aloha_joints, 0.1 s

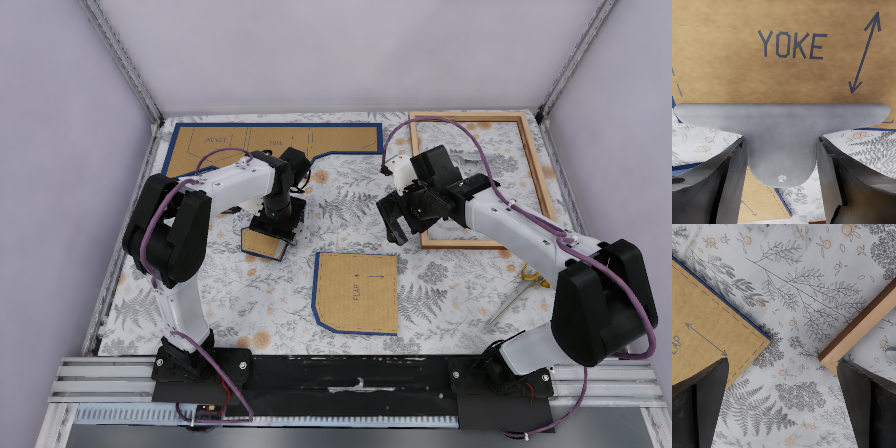R joints 28 87 61 -32 -10 -8, 295 -116 110, 35 40 -85, 66 -75 -8, 87. L joints -26 109 74 -55 -8 -103, 309 141 35, 5 11 -99, 97 -23 2, 51. Camera -126 1 855, 49 4 -87, 4 -100 -2
[-0.456, 1.901, 1.288, -0.956, -0.133, -1.791, 0.59, 0.484, 1.520, 1.059, -0.565, -0.171, -0.146, 1.00]

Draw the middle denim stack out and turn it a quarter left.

[-0.455, 1.927, 1.311, -1.006, -0.142, -1.972, 0.13, 0.636, 1.446, 0.995, -0.347, -0.249, -0.237, 1.00]
